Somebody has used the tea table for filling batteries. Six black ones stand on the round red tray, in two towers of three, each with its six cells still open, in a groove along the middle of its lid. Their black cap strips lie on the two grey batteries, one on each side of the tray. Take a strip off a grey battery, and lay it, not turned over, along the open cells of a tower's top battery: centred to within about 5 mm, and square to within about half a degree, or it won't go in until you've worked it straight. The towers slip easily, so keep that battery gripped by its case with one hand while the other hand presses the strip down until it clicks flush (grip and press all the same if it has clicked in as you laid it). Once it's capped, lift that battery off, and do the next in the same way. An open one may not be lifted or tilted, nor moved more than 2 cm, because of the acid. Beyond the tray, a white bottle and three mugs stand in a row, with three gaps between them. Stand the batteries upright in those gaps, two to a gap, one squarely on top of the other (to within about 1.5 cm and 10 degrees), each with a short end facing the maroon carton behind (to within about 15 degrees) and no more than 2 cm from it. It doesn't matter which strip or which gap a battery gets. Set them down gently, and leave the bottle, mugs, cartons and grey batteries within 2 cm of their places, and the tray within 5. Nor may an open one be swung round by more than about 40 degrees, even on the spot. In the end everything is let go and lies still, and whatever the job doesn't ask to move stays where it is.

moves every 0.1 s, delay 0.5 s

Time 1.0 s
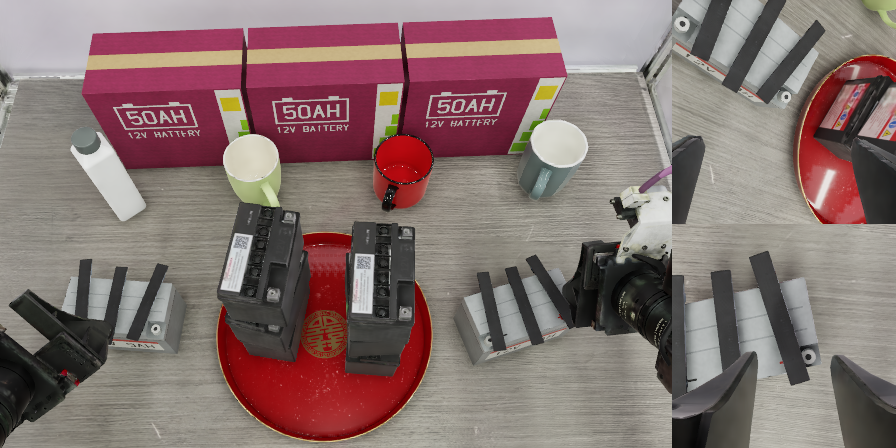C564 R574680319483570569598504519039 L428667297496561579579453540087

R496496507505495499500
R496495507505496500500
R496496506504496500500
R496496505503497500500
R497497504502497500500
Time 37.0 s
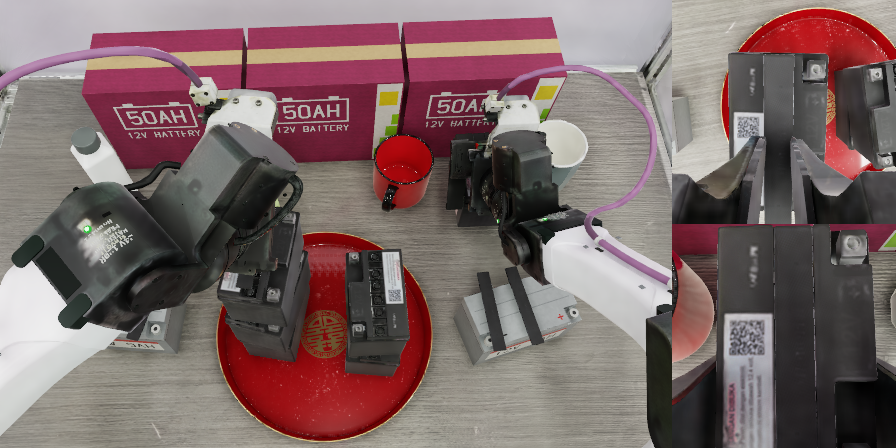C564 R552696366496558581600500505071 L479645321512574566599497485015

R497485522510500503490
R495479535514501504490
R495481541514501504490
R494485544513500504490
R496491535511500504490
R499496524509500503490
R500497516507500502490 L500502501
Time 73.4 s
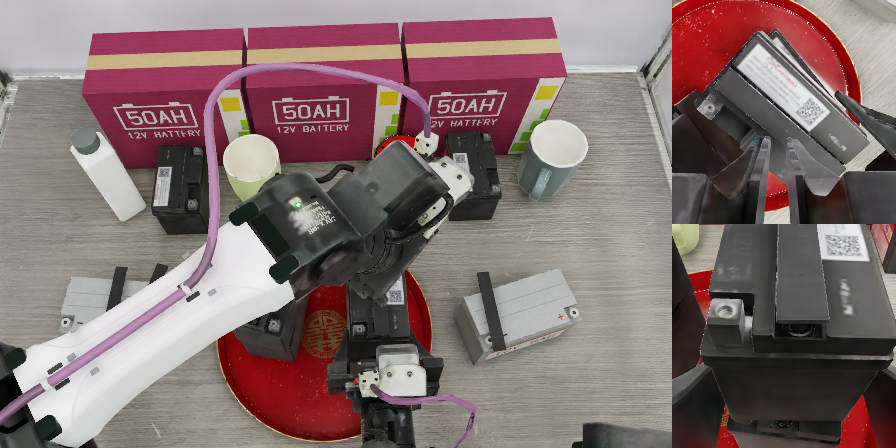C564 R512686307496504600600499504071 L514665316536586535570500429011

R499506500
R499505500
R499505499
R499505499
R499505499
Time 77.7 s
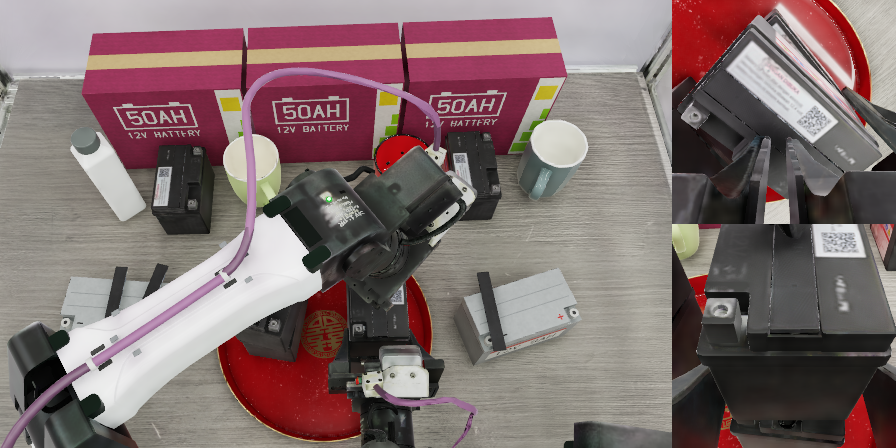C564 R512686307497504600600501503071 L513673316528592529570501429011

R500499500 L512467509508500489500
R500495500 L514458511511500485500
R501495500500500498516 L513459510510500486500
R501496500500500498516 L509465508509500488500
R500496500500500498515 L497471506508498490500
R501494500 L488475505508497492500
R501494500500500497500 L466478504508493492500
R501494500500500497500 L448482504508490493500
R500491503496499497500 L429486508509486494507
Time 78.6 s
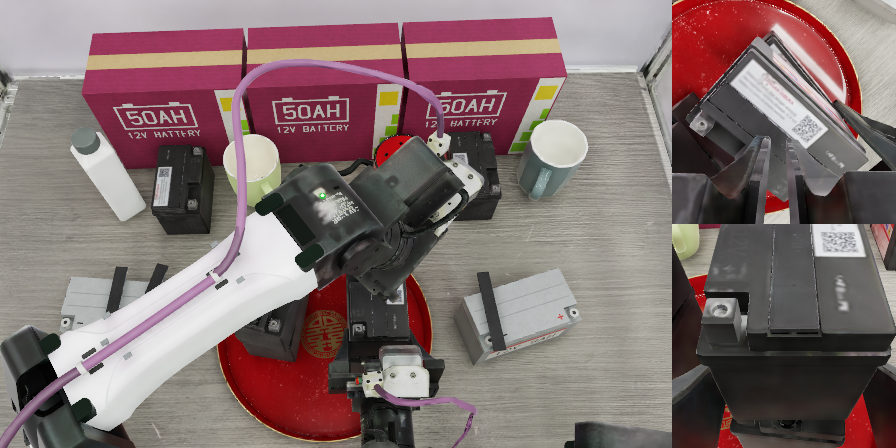C564 R512686307496504600600502504084 L516667318534588533570500429011

R499489505492499498500 L420485512511484493507
R498485510485499499500 L418488513513483493509
R499488514478500499500 L417491513513483494505
R503497515473499495500 L419498513513483495508
R506505513469498493500 L420504513512484497505
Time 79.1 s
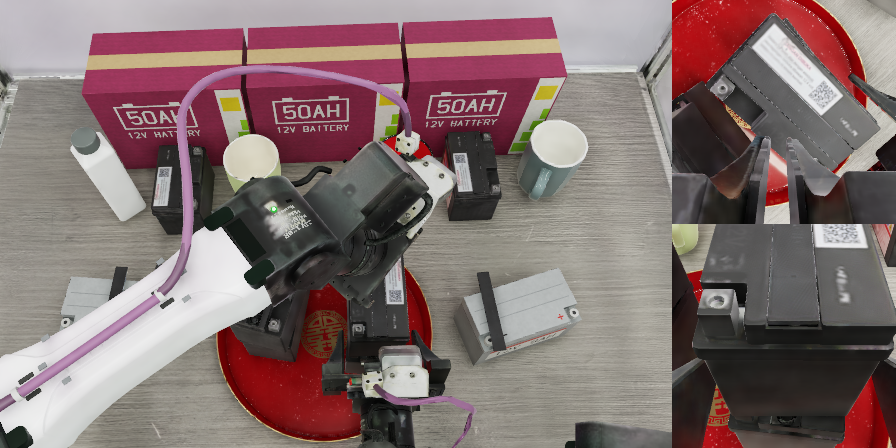C564 R512686307496506600600499504085 L501664316536585539575499434014

R506506510468497493500 L421515511512484497507
R506504507468497494500 L423522510512485498505
R506503503474497495500 L432533509511487497508
R505504500479498495500 L440538509511489497505
R504509497486498495500 L458540510511493497505
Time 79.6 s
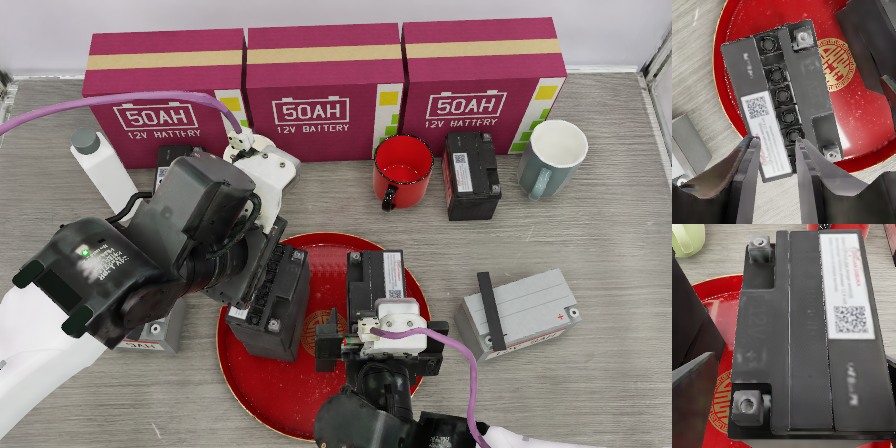C564 R510679313496525597600503503086 L471663317529579554588500452025

R502509497491499496500 L471540511510496498500
R501505500495500498500 L488528512510500498500
R500500503 L497519512510502498500
R499496505 L501506512509502499500
R498495506 L501500510508502499500
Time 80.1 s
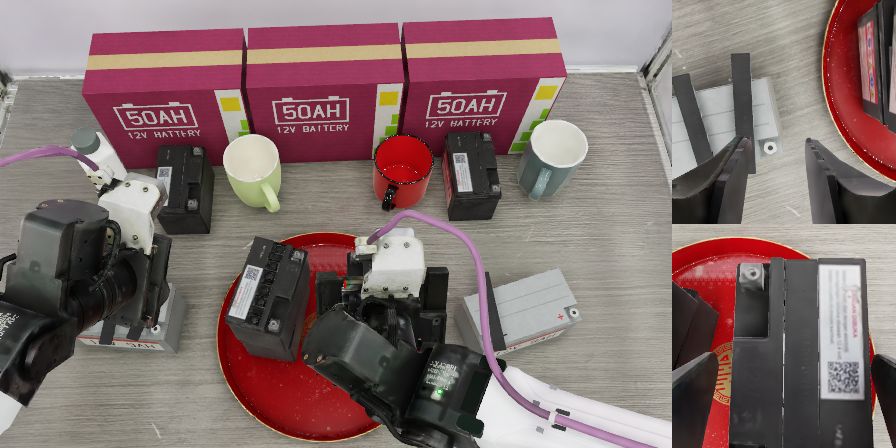C564 R511678316496552585600500505086 L441677317516575564597501475033

R498495505502501501468 L500497508507501499500
R499497504501501501468 L499498506506501500500
R500498502501500500476 L498500504505501500500
R500499502501500500483 L498501503504501500500
R500499502501500500483 L498501502503500500500
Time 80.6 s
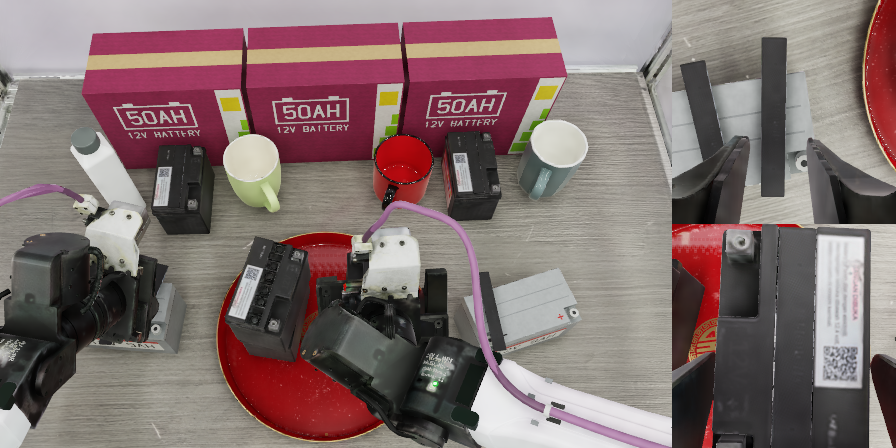C564 R512680314496557582600498506086 L438686318516573567597501476034

R500499502501500500483 L499500502
R499499502
R500499502
R498490505504501503490
R496481508506502505490
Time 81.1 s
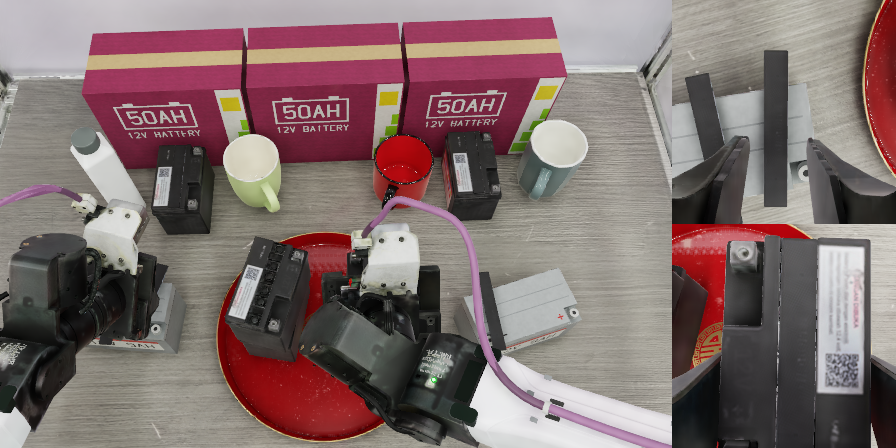C564 R512680315496556582600498506072 L438686319517570570597502475034

R495471510508503507490
R494462511509503508490
R495459510509503507490
R495456509508503506490
R497456507507502505490
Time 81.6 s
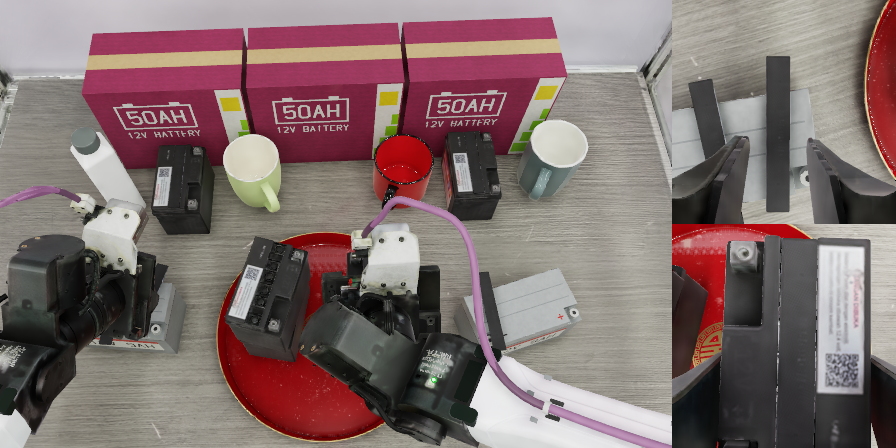C564 R512680315496557582600498506072 L438685320517569570597502475034

R497456506506502505490
R497459505506502505490
R497463505506501504490
R496463507508502506490
R495464509510502507490
R495463510510503507490
R494463510511503507490
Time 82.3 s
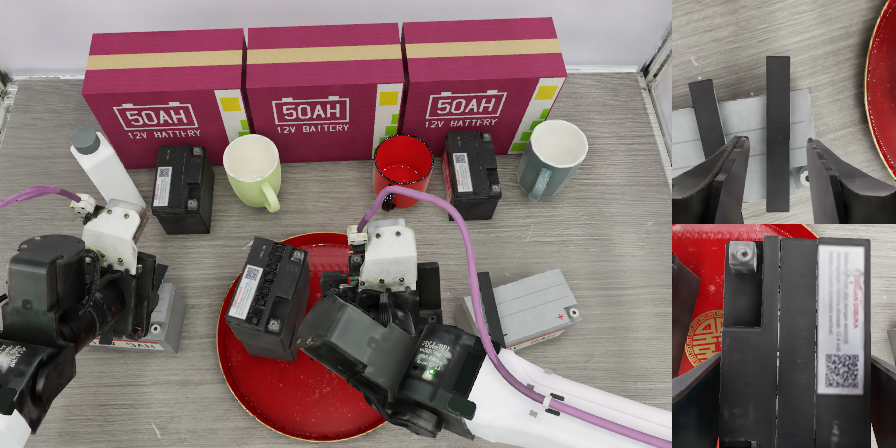C564 R513679313498562578599493508072 L438685320517569570597502475034

R494463510511503507490
R495463510511503508490
R494464511511503508490
R493466511511503508490
R494469510511503508490
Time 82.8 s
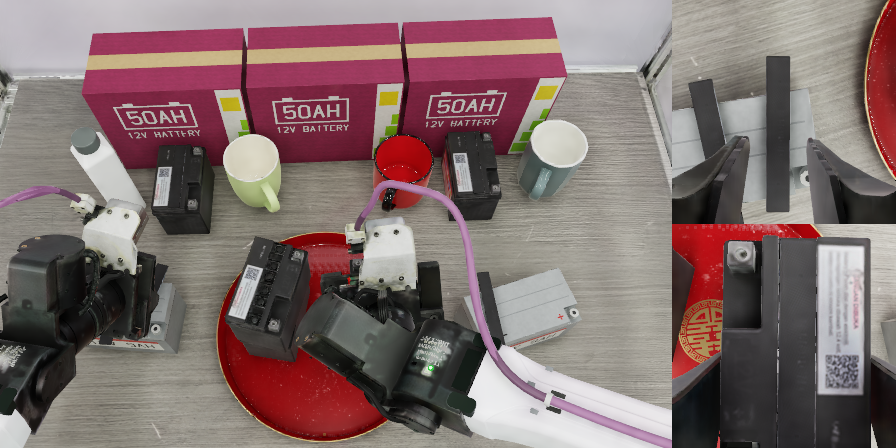C564 R513679313499564577599492508072 L438685320517569570597502475034

R498475509510503506490
R502481508509503504490
R503486507507503503490
R502492506506503501490
R500497504503502501490
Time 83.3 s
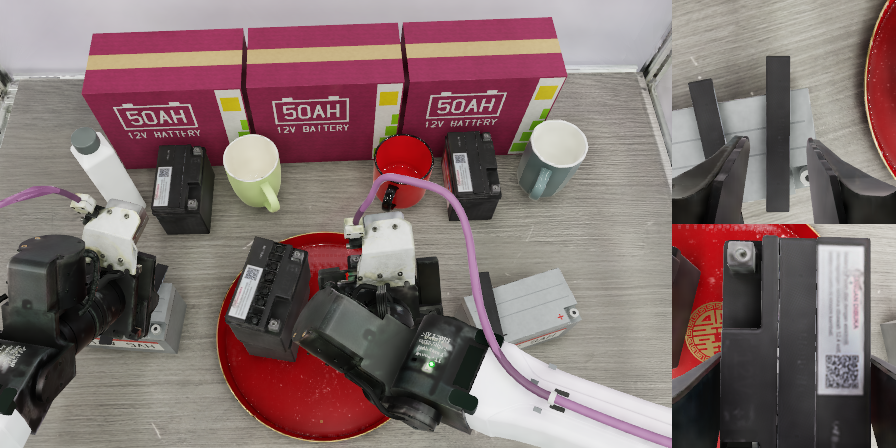C564 R512675313497563578599494508072 L438685320517569570597502475034

R499502502
R499504500
R499504499
R499505499
R500505499
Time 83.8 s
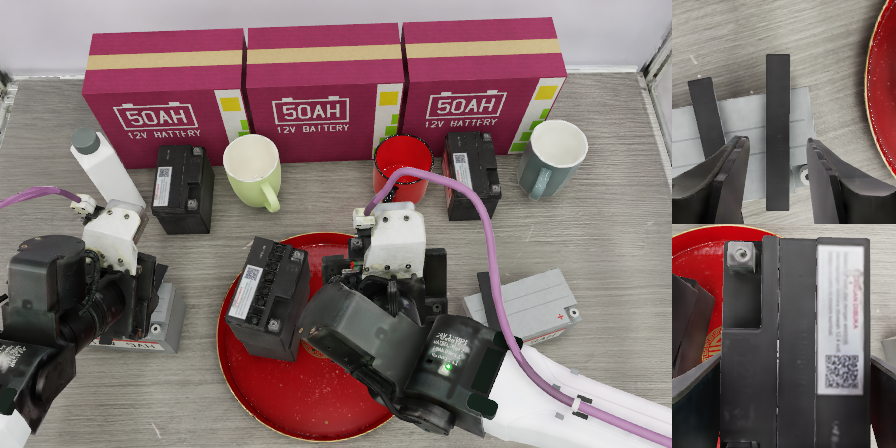C564 R512669316497556583600498505072 L438686320517569570597502475034

R500505499
R500505499
R500505499
R500505499
R500505499
R500505499
R500505499 L500505502498500500500
R500504499 L500511503495500501500
R499504499 L500516504493500501500
R499503499 L500519504491500501500
R499503499 L500516504493500501500
R499503499 L500511504494500501500
R499503499 L501508505496500501500
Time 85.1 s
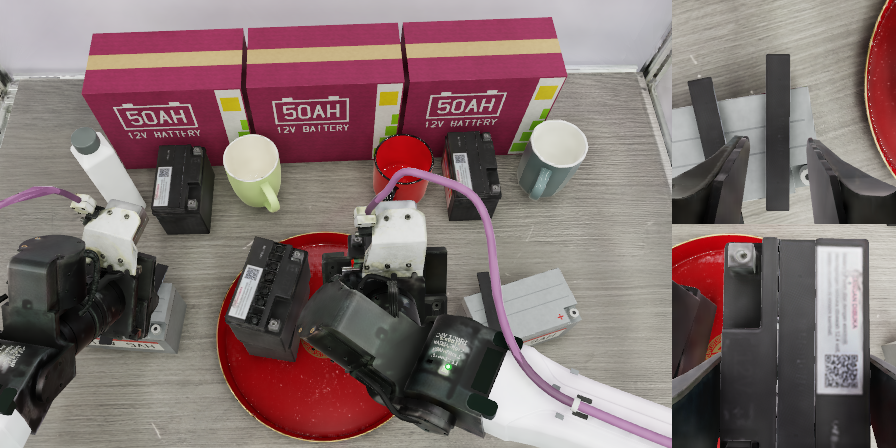C564 R512669316497556583600498505071 L438686320517570570597502475034

R499502499 L501507505496500500500
R499502499 L501505504
R499502499 L501505503497500500500
R499502499 L501505501497500501500
R499502499 L500505501497500501500
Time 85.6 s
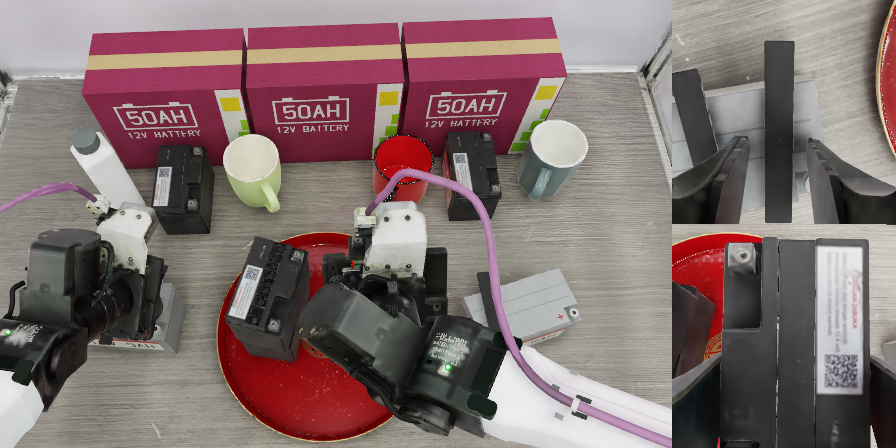C564 R512669316497556583600498505071 L438693319515577562597501475034

R499502499 L500505500497500501466
R499502499 L501505500497501501466
L500505499497500501477
L499505498497500501486
L499505498497500501486
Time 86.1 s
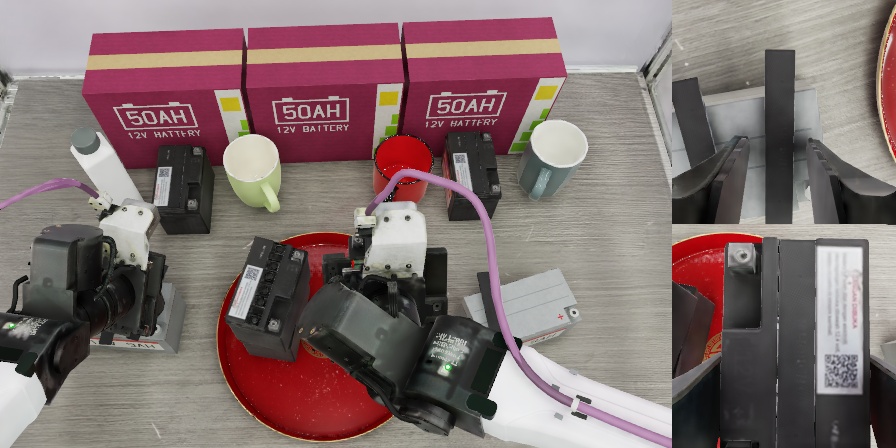C564 R512669316497556583600498505071 L438693320515577562597501475034

L499505498497500501486
R496494510502497503490 L500496497
R492488519504494507490 L499488496
R493478536507488511490 L505471495
R496467552511484514490 L512453496
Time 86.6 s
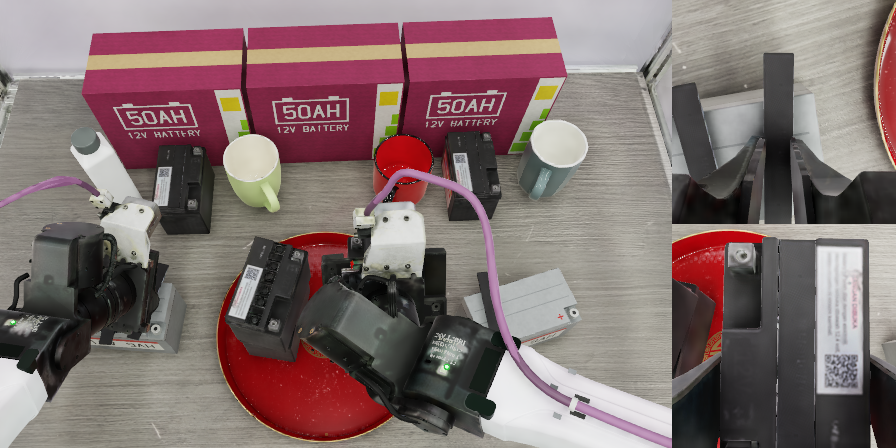C564 R512670316497556583600498505071 L438693321516577562597500475015

R514460563514486512490 L531438499503501498490
R528451567517488509490 L546434498505501497490
R535448565518490507490 L558441493504500496490
R535448563517489505490 L561446491502498496490
R531446562518488506490 L560451493502496496490
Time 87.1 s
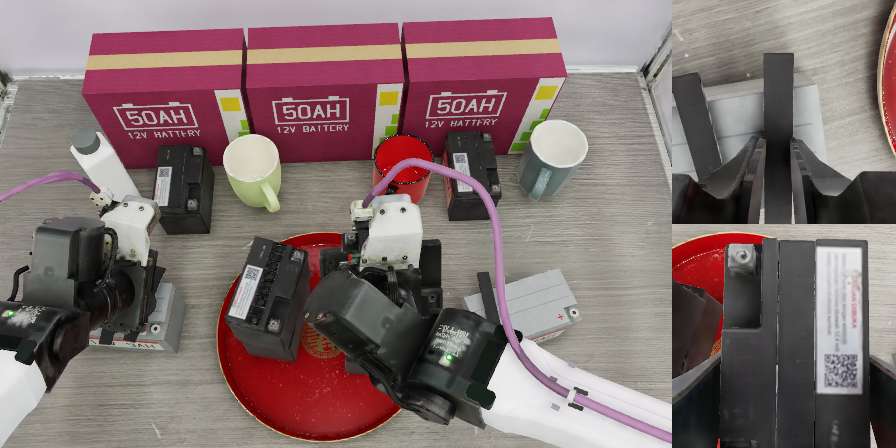C564 R513673324490558581599502511071 L439687320514580558597501475015

R527444564519486507490 L558453495503494496490
R522445567520488509490 L550464496504494496490
R517444572521491512490 L542473497504493496490
R511454569519493511490 L528491499504493496490
R506461564517495511490 L519502501504494496490
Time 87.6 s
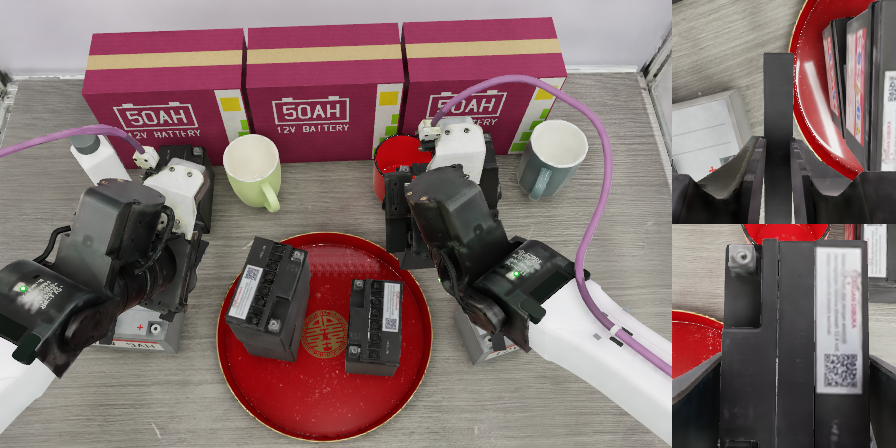C564 R533671345493556583600498509071 L461668319520578559595500467015

R499464551517495508490 L511507503504495496490
R495466541516496506490 L507510504504496496490
R488458533518494506490 L506506504504497496490
R484450529519493507490 L507499505505498495490
R484450528519493507490 L507493505505499495490
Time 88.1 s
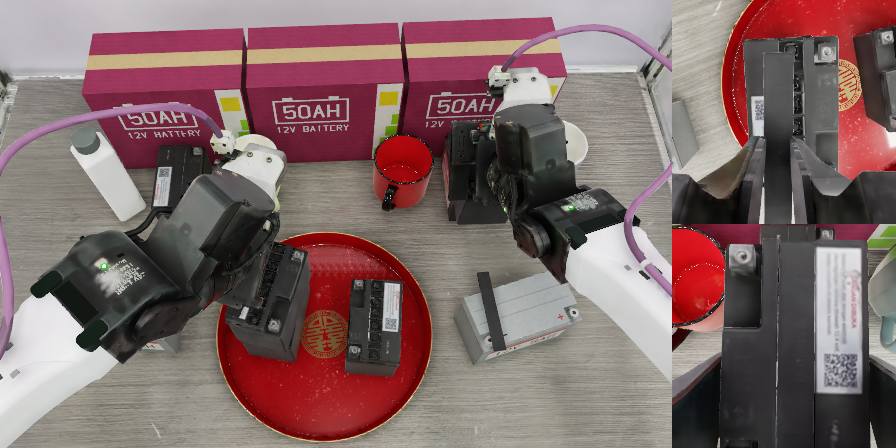C564 R551675362499558581600498503071 L477663318519578560595500469015

R484450528519493507490 L507492504505499495490
R484450527518493507490 L506493503505500496490
R484449528519493507490 L506493503505500496490
R485451526518493507490 L505493502504500496490
R486454523517494506490 L503492502503499497490
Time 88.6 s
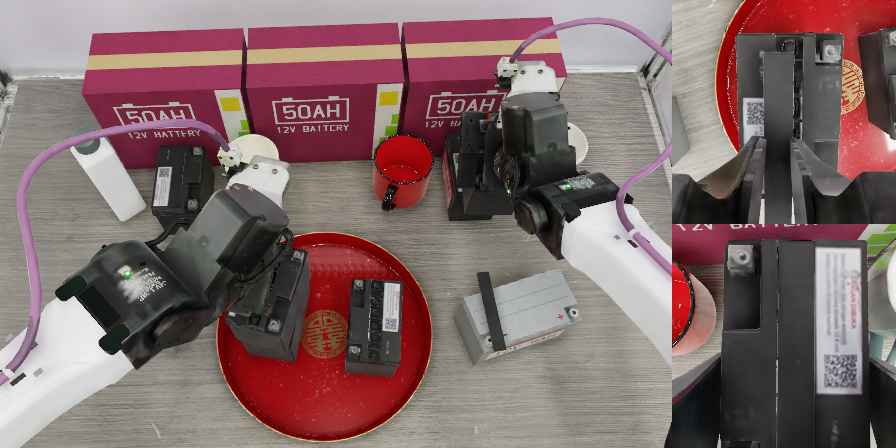C564 R554680366501560580600497500071 L478668318517578560596500472015

R488462519515495506490 L501492501503499497490
R491471514512497505490 L500494500
R494478511510498504490 L499496499
R496481509509499503490
R498481510510500503490 L499503499
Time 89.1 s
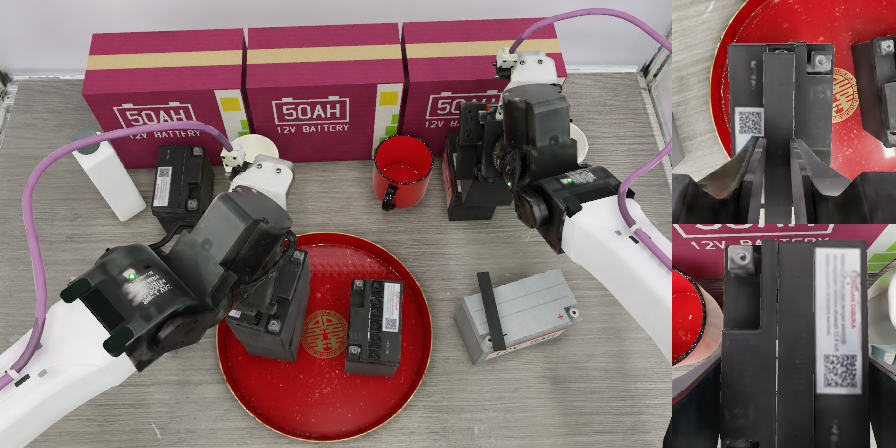C564 R552675369498556583600499503071 L479668319519576562596499472015

R499481510510501502490 L500503499
R499481510510501502490 L500503500
R499481510510501502490 L500502500
R498481510509501502490 L500502500
R498481510509501502490 L500502500
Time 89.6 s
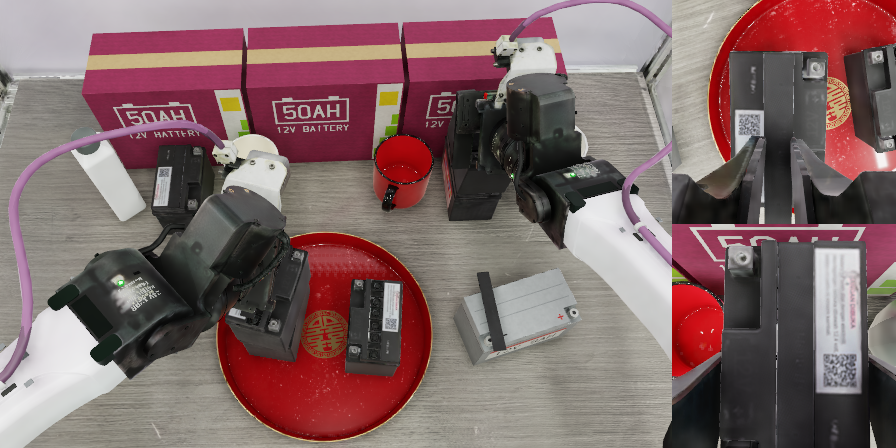C564 R550672370494554584600501507071 L479665319520574564596497473015

R498481510509501502490 L500502500
R498481510509501502490 L500502500
R498481510509501502490 L500502500
R500500500500500500490 L500500500500500500490
R500500500
hold
R499499503
R498496505503500501490
R498494507504500501490
R497493508505500501490
R498493508505500501490
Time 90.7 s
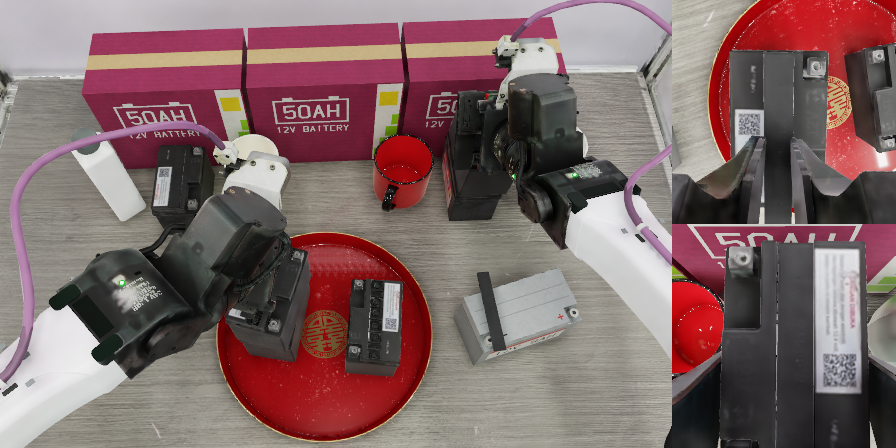C564 R551673369494556582600501506071 L479666319520574564596498473015

R496489520508500503490
R495485533511501504490
R495487539511501504490
R496489545511501504490
R496493540510501504490
R496497531508501503490
R496499523507500503490 L501502501499501501490
R495498520506500503490 L501505502
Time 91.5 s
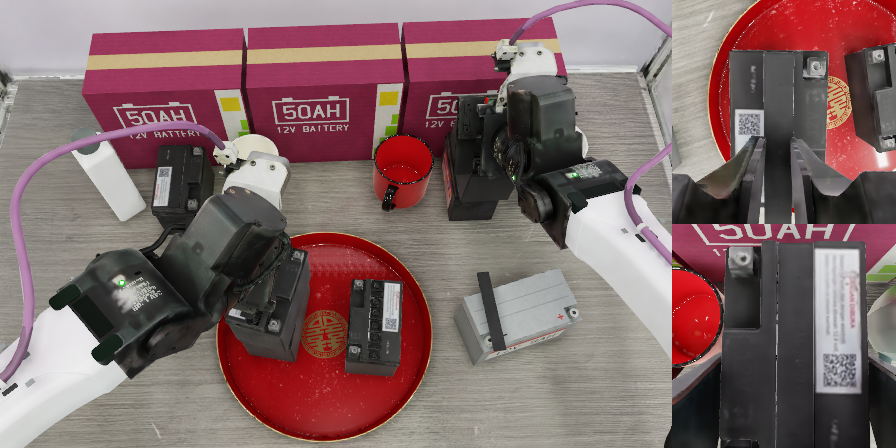C564 R551672371495556583600501506071 L479666319520574564596498473015

R494502520505500502490 L501505502
R494506520504500502490 L501504502
R495509520504500502490 L502507501498501502490
R495509518504500502490 L502511501497501503490
R495507517504500502490 L502515501497501504490
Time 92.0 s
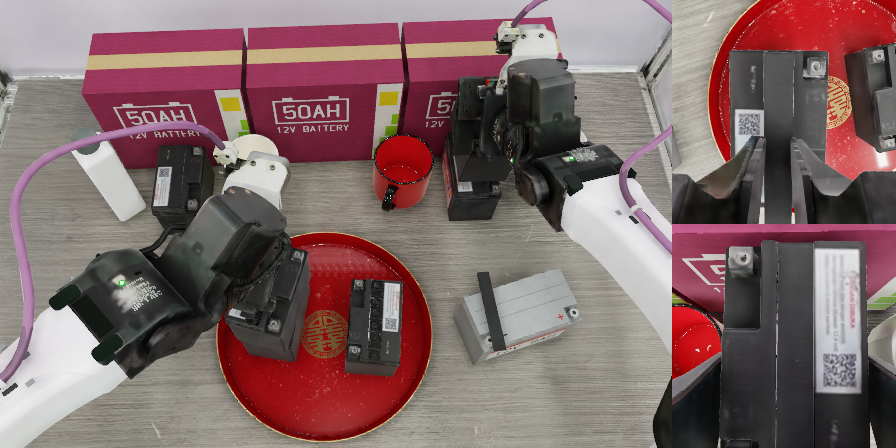C564 R551672375495554584600501505071 L479666319520574564596498473015

R495505517505500502490 L501516501496501504490
R496509514503500502490 L500515500497501503490
R497513511500500501490 L500515500497501503490
R497516508498500501490 L500511500497501503490
R498520505496500500490 L500507500498501502490
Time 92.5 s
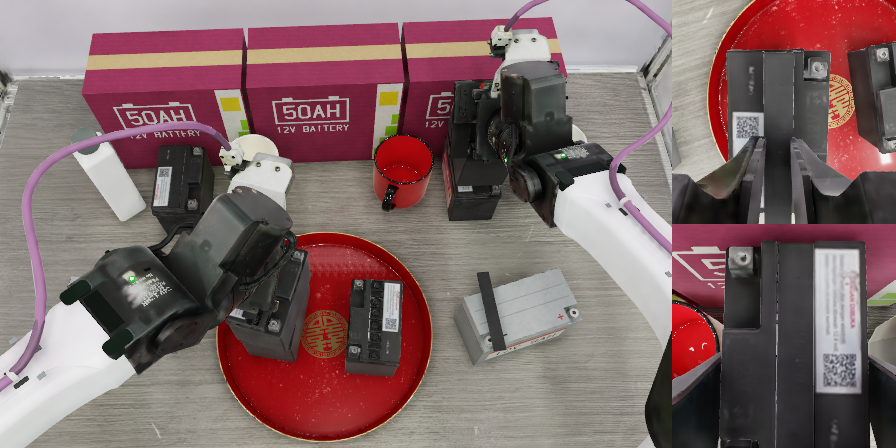C564 R551676376496557582600501505071 L480669319518576562596499473015

R498520503496500500490 L500505500
R499522502495500500490 L501503499
R499522502495500500490 L501503499
R499522502495500500490 L500503499
R499522502495500500516 L500503499499501501518
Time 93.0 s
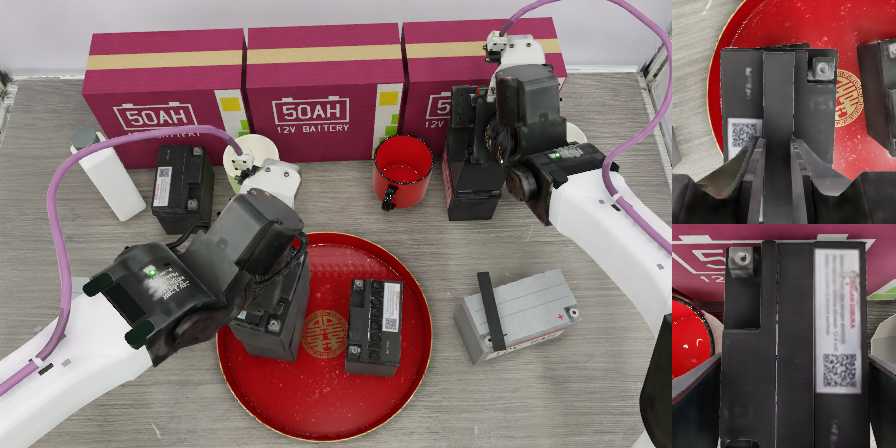C564 R551679376496559581600500505071 L480672320515578560596502473015

R499522502495500500516 L500503499499501501518
R499522501495500500514 L501503499499501501517
R502553483484499497500 L500503499
R505578470474499495500 L500503499
R505578469473499495500 L500503499
R505569472476499495500 L500503499
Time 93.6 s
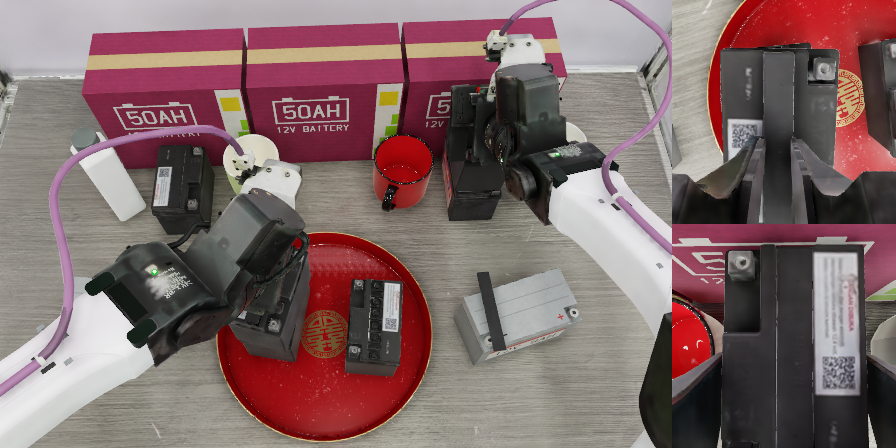C564 R549668383494546589600503505085 L479672320515578561596502473031

R504553474480499496500 L500493499501501498500
R503532479485499497500 L499483499503500496500
R502514485491499499500 L499484497503501496540
R501506490494499499500 L499484495503501496540
R501503493496500499500 L499485494503501496540
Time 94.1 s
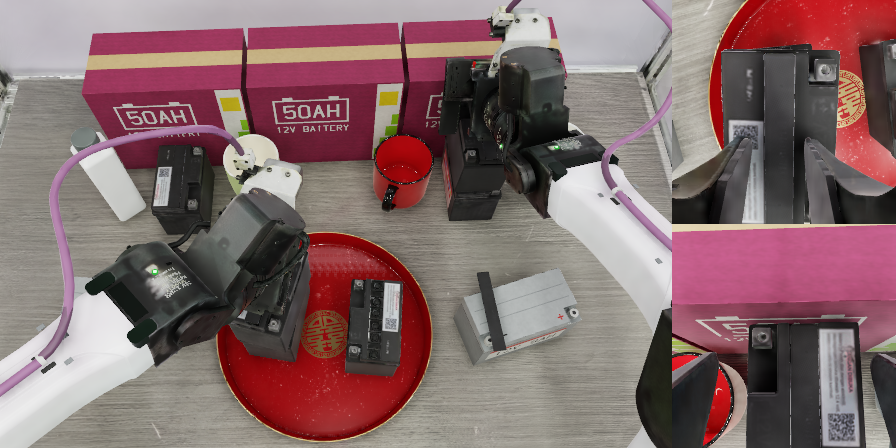C564 R549676382495550586600502504085 L479672320515578561596502473032

R501500496 L497485494504500496517
R500488497 L495485494504500496512
R499477497 L495485493504500496500
R499457496 L496485493504500496500
R498438495504500501500 L497486494504500497500
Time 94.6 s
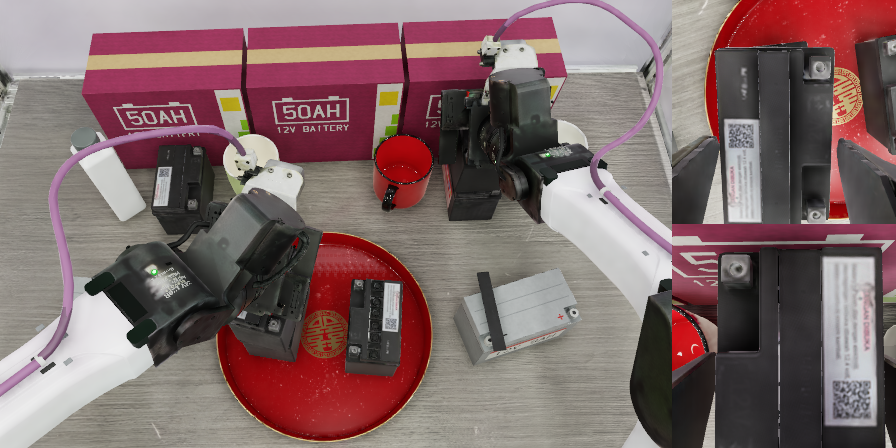C564 R550685377496561579600500505085 L480672319517579560596501471074

R496425491505499501500 L497495494502500499500
R493421486505498501500 L497502495500500501500
R480437476501496501492 L496513496498500503500
R467456468497493500492 L497520497497500505500
R449478458493490499483 L498521496502500503500
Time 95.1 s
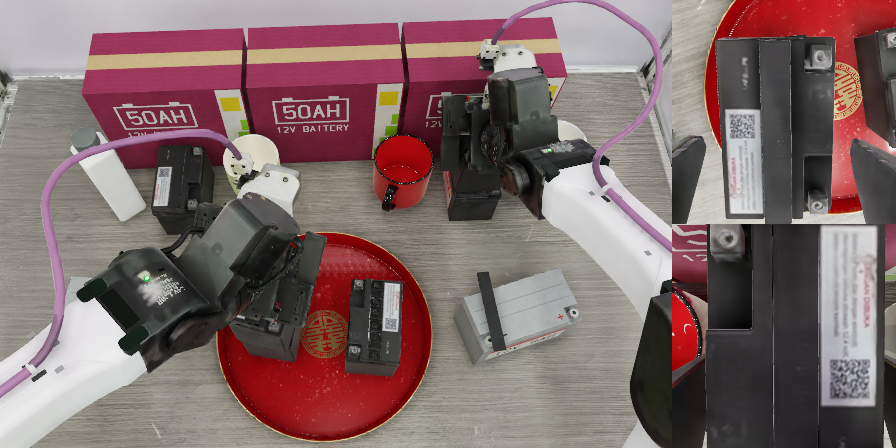C564 R551679375497564576600499505085 L479672317518578559596501470086

R437489452492487498488 L499516496507500500500
R434492450492487497481 L500505497517499494500
R436488452494488497488 L501491502526498489500
R439484455495490498481 L502481506533497485500
R440485456495490498488 L504476509536496483500
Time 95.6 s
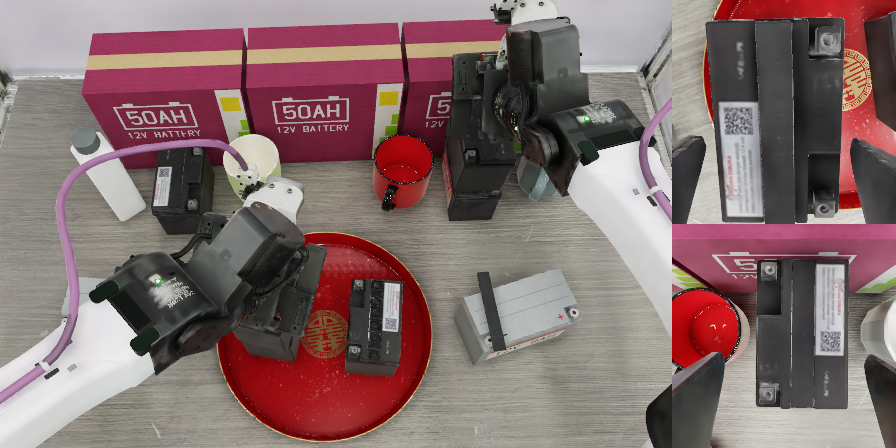C564 R544661369492564577600501510076 L478680315514583555595505470086

R440491456494491498481 L505477511536495482500
R440499457492490496489 L504477512536495482500
R439506456490490495482 L504476512536494481500
R439507456490490495489 L504473511536494481500
R441507456491490495481 L504470511534494480500
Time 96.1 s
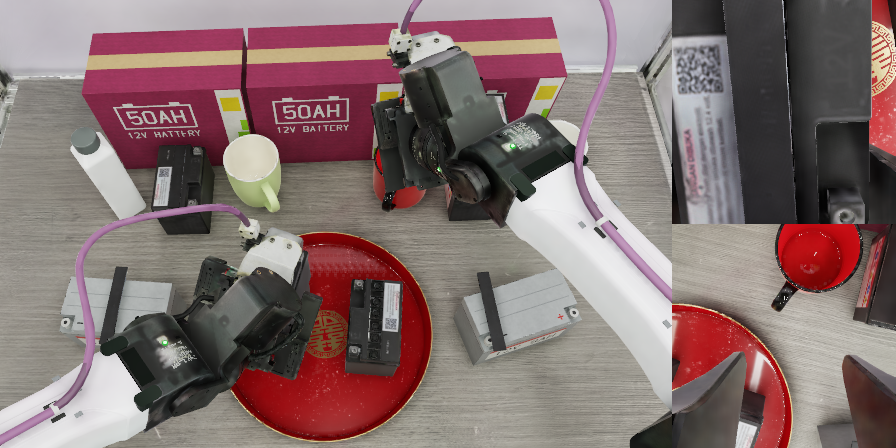C564 R518659350479572566596501530046 L476689309518573566594508466086

R443506455491490495488 L504468510532494480500
R451511461491492494486 L503465510527494480500
R460516466491493494494 L504464509524494481500
R478523476491496493500 L503466509518494484500
R491525484492498494500 L502470508512495487500
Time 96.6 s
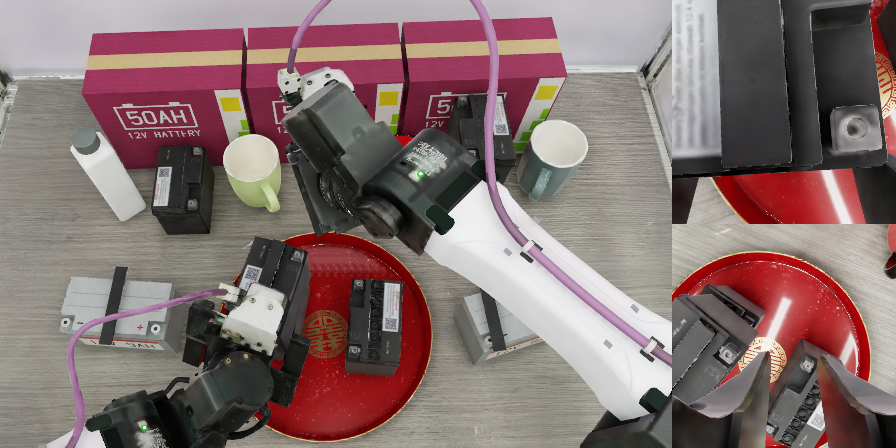C564 R492658333470579554589503545023 L476694307526546585594510466086

R498517491495499496500 L501473507509495489500
R498508494 L500476506506496491500
R498505495 L499480505505496492500
R498505496 L498483503504496493500
R498505496 L499485503504497494468
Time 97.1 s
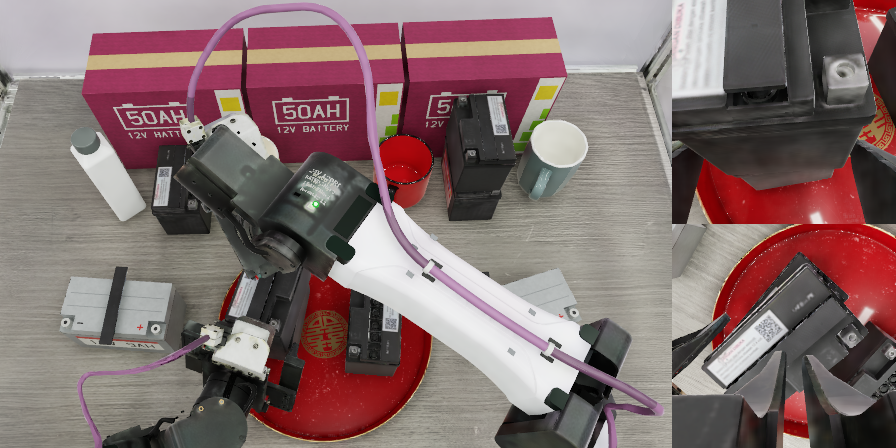C564 R477664321470585543585503553009 L477691309529525593595508469086

R498505496 L499488502503498495468
R499505497 L500493501501499497477
R499504498 L500495501501499498484
R499503498 L500495501501499498484
R498502498 L500495501501499498484
